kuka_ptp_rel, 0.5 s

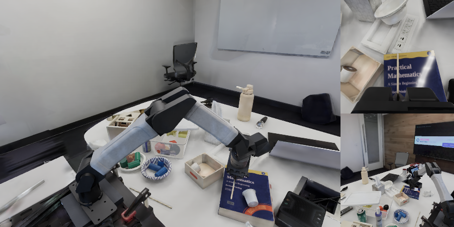R joints -36 146 105 -28 -30 -48, 458 -260 95, 55 22 -81, 32 -95 -4, 3. Camera -105 -469 663, 63 63 -44, 69 -72 -4

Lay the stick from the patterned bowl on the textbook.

PTP_REL {A1 -0.17, A2 2.52, A3 0.38, A4 1.67, A5 -0.41, A6 -0.39}
GRIP(0.0)
